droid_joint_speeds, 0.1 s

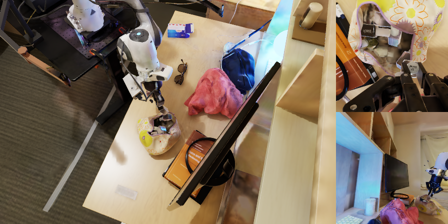R joints -14 30 0 -112 -5 163 -77, 682 -167 154, 32 -11 -94, -87 37 -34, 17. Camera 1074 -530 1138, -31 33 -89, 74 67 -1

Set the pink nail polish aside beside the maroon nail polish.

[0.54, 0.19, -0.34, 0.31, -0.42, -0.78, 0.73, 0.92]
